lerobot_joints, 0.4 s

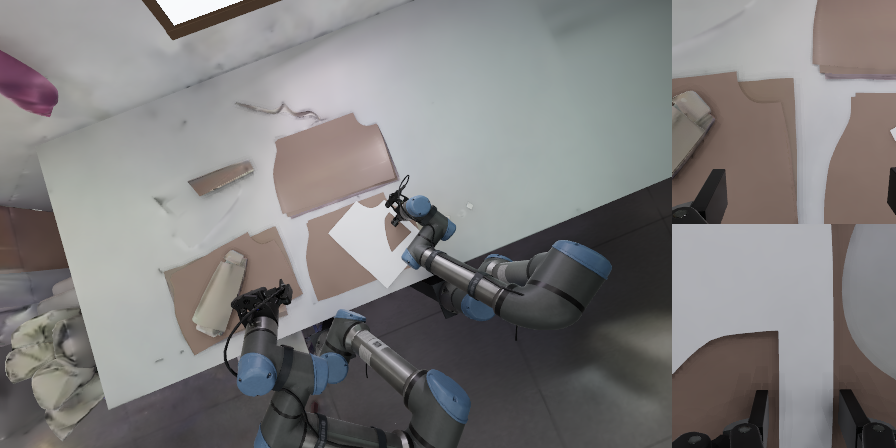R joints -60 -101 -131 -38 90 3, 431 -203 18, 0 0 -100, 44 -90 0, 41. L joints -45 -54 -111 -85 70 41, 372 358 425, 47 -1 -88, -1 -100 1, 88. Camera 409 122 1238, 8 -3 -100, -37 -93 0
{"right_j1.pos": -59.8, "right_j2.pos": -101.0, "right_j3.pos": -131.1, "right_j4.pos": -37.8, "right_j5.pos": 90.1, "right_j6.pos": 3.3, "right_grip.pos": 47, "left_j1.pos": -44.7, "left_j2.pos": -53.7, "left_j3.pos": -110.6, "left_j4.pos": -85.4, "left_j5.pos": 70.1, "left_j6.pos": 40.9, "left_grip.pos": 100}

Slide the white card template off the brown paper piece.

{"right_j1.pos": -59.8, "right_j2.pos": -101.8, "right_j3.pos": -131.3, "right_j4.pos": -36.8, "right_j5.pos": 90.0, "right_j6.pos": 3.3, "right_grip.pos": 47, "left_j1.pos": -44.7, "left_j2.pos": -53.7, "left_j3.pos": -110.6, "left_j4.pos": -85.4, "left_j5.pos": 70.1, "left_j6.pos": 40.9, "left_grip.pos": 100}
